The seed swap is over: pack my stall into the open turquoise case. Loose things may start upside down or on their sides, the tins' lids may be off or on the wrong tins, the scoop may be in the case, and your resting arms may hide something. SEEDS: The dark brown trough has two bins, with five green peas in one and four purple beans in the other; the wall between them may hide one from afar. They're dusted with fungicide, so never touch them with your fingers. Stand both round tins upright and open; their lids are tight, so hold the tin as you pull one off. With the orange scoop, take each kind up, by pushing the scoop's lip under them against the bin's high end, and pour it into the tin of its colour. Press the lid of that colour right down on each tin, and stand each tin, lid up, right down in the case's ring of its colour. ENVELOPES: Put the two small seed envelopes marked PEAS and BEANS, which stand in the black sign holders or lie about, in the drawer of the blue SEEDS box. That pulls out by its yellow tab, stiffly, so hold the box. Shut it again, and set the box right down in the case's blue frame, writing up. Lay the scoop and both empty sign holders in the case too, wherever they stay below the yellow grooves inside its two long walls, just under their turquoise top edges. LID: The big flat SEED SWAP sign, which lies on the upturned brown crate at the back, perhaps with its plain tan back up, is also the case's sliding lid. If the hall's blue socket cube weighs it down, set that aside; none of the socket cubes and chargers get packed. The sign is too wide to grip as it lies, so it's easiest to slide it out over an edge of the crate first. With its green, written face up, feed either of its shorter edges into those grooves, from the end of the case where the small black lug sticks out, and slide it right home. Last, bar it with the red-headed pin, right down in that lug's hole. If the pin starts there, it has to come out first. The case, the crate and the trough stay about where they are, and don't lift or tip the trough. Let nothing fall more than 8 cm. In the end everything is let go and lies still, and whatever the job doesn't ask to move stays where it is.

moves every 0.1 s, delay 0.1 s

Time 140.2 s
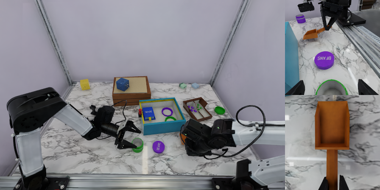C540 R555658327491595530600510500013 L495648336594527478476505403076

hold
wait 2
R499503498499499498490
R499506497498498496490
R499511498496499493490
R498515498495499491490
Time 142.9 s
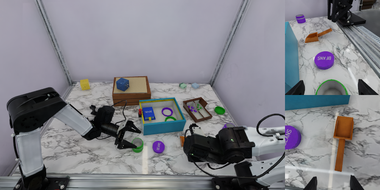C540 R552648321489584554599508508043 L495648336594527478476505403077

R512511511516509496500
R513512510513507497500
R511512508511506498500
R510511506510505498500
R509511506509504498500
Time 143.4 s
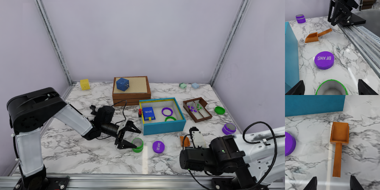C540 R552651322495578563600503503043 L495648336594527478476505403077

R510512505509503497500
R510510506509503498500
R510507506508503498500
R510504506507503499500
R510502506506503499500
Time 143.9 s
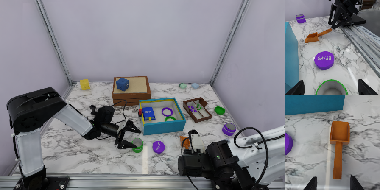C540 R552654322496575566600503503043 L495648336594527478476505403077

R511502506506502498500
R511502506505502497500
R510502505505502498500
R506501503503501499500
R504500502
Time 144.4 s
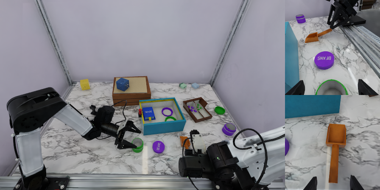C540 R554655323498573569600501501043 L495648336594527478476505403077

hold
hold
hold
hold
R497507507500503501500
R495512513500505502500
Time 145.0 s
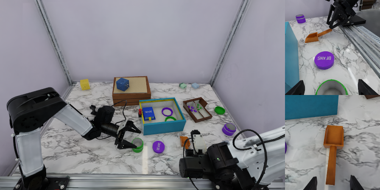C540 R555655324499572569600501501043 L495648336594527478476505403077

R494516518500506502500
R494516518500505502500
R495512514
R496510511500500501500
R498509508
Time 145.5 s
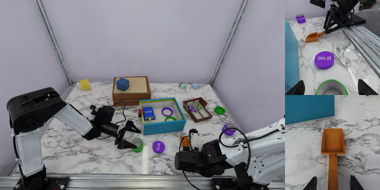C540 R554660329502572570600504493043 L495648336594527478476505403077

R499509508500499498500
R500509507499499497500
R501509507499499497500
R501507507
R501506504
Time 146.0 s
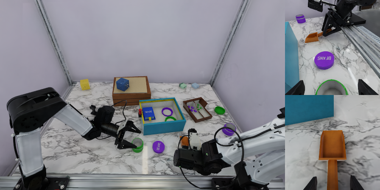C540 R555662332504571570600502492043 L495648336594527478476505403077

R500504503
R499503501
R499503501
R500503501
R500503501
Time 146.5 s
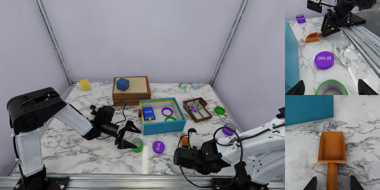C540 R555663332503571570600502493043 L495648336594527478476505403077

R500503500
R500502499
R500502499
hold
hold
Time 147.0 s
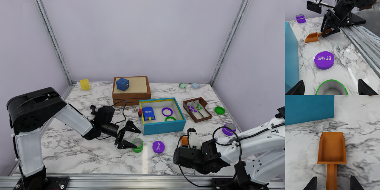C540 R555663333504571570600501494043 L495648336594527478476505403077

hold
hold
hold
hold
hold
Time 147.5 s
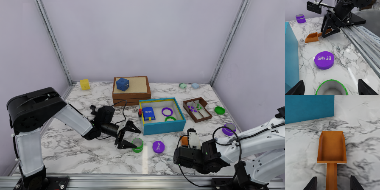C540 R555664332504572569600501494043 L495648336594527478476505403077

R499499500500500500463
R500499500500500500463
R499499500500500500477
R500499500501500500494
R500499500501500500494
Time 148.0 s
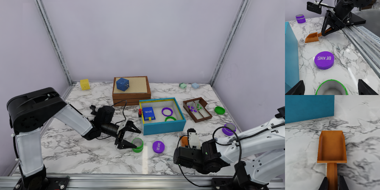C540 R555664332504572569600501494013 L495648336594527478476505403077

R500499500500500500494
R504495500500501498490
R508491499500501496490
R512482497498500493490
R515473495497500491490
R519463489491498489490
R523458481486495487490
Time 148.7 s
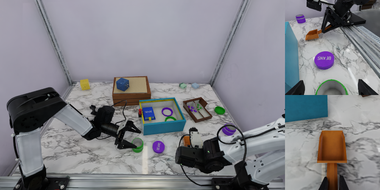C540 R558659331508574567600495494013 L495648336594527478476505403077

R532457490483492489490
R540458502482491491490
R541466516485489493490
R533473522488485494490
R521481522490481495490
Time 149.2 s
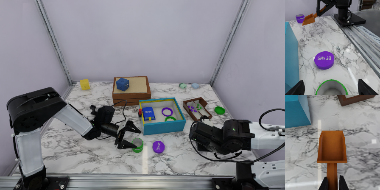C540 R573644334511583554599490495013 L495648336594527478476505403077

R514484527493478496490
R509482533496477499490
R506479540500476501490
R505479545503478503490
R503481549505479503490
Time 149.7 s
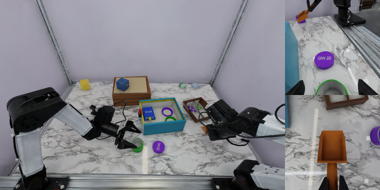C540 R585643344509589545599485508013 L495648336594527478476505403077

R504483551506481503490
R498483542507484503490
R497484545509485503490
R497486549511485503490
R502489555511487503490
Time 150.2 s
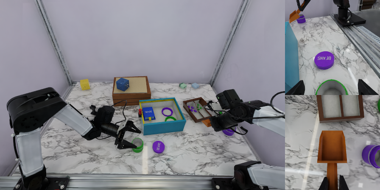C540 R591644356503590543597486522013 L495648336594527478476505403077

R501493556512488502490
R494493552514487501490
R488492547514487501490
R488490543514489502490
R491490538513491502490
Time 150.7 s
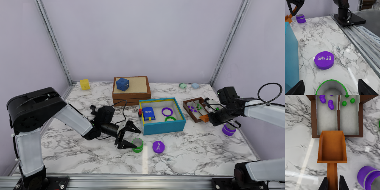C540 R592649367500589546594484530013 L495648336594527478476505403077

R492489533512493502490
R492489526510495503490
R492491521509496503490
R493494516507497503490
R493497514506497503490
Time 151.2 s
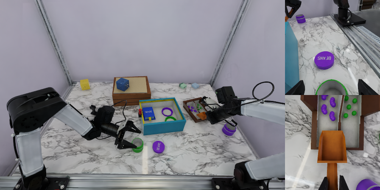C540 R591650371499587549593483532013 L495648336594527478476505403077

R494500511504497503490
R494501509504497502490
R494500508504497502490
R494498508504498502490
R494496509504498503490
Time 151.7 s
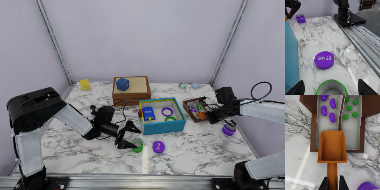C540 R591651371499587549593483533013 L495648336594527478476505403077

R495496509504498503490
R495496509504498503490
R495496508504498502490
R496497506503498502490
R497498504
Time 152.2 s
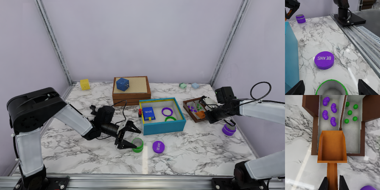C540 R590650373496585552593484534013 L495648336594527478476505403077

hold
hold
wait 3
R501503498
R501505496498501499490
R501507497
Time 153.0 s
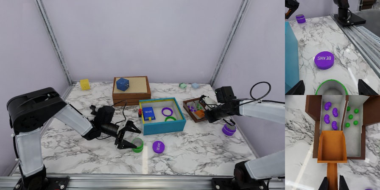C540 R590650374495585552592484535013 L495648336594527478476505403077

R500507497497500499490
R498507497
R496505497498499499490
R497503497
R497503497
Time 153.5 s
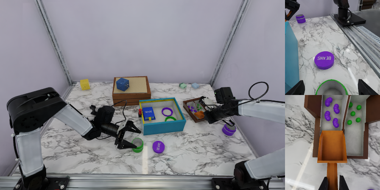C540 R590652373495586550592485535013 L495648336594527478476505403077

R499505498498500499490
R499508499497500499490
R499507499497500499490
R499504499
R498500500499500501490
R498500500498501503490
R498500501497502506490
R498500501496503509490
